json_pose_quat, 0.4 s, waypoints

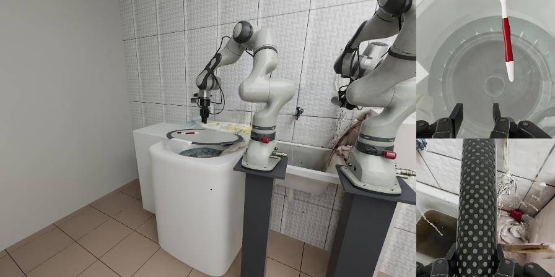R 414 -176 346, 51 12 -85, 22 -98 0, 46. L 310 699 194, -12 2 -99, 68 73 -7, 40. Camera -951 78 513, 86 40 -31, 42 -91 -1
{"right": {"position": [0.414, -0.176, 0.346], "rotation": [0.032, -0.956, -0.105, -0.272], "gripper": 0.046}, "left": {"position": [0.310, 0.699, 0.194], "rotation": [0.060, -0.367, -0.928, 0.012], "gripper": 0.040}}

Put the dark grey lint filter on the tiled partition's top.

{"right": {"position": [0.431, -0.290, 0.370], "rotation": [-0.010, -0.961, 0.027, -0.274], "gripper": 0.005}, "left": {"position": [0.294, 0.778, 0.146], "rotation": [0.065, -0.299, -0.952, 0.014]}}
